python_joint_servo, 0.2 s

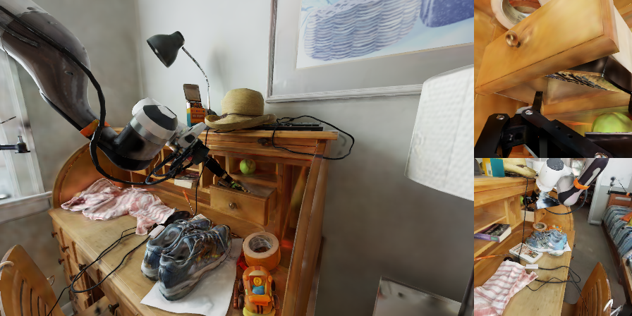R joints 12 29 -35 -109 -56 175 76, 733 -232 259, 57 -47 -68, 60 80 -6, 87. Camera 316 -596 438, 77 60 -19, 62 -79 1
arm.servo_j([0.205, 0.511, -0.602, -1.895, -0.971, 3.057, 1.331])
arm.gripper.move(0.087)

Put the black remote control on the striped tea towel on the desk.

arm.servo_j([0.184, 0.543, -0.569, -1.873, -0.926, 3.039, 1.349])
